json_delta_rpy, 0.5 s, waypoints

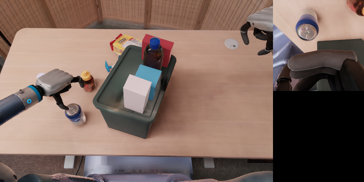R 400 -326 410, -19 7 -98, 86 49 -13, 38, tips -27 92 114, -45 128 133, -46 75 91, -54 66 71, -70 67 55. L 336 234 197, -13 -40 -91, 90 -42 6, 87, tips -2 73 135, 9 150 139, 18 75 88, 38 80 89, 57 85 83. Camera -1 -4 860, 48 1 -87, 3 -100 0

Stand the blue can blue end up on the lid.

{"right": {"position": {"x": -0.2, "y": -0.1, "z": 0.1}, "rotation": {"roll": -0.1, "pitch": 0.0, "yaw": 0.0}, "grip": 0.44, "thumb": {"thumb_x": 0.2, "thumb_y": 0.4, "thumb_z": -0.5}, "index": {"index_x": 0.1, "index_y": -0.8, "index_z": -0.1}}, "left": {"position": {"x": -16.3, "y": 24.9, "z": -53.1}, "rotation": {"roll": 9.7, "pitch": -1.0, "yaw": -2.4}, "grip": 0.92, "thumb": {"thumb_x": 0.0, "thumb_y": 0.5, "thumb_z": -0.3}, "index": {"index_x": 0.1, "index_y": -0.6, "index_z": 0.1}, "ring": {"ring_x": 0.0, "ring_y": 0.0, "ring_z": -0.1}}}
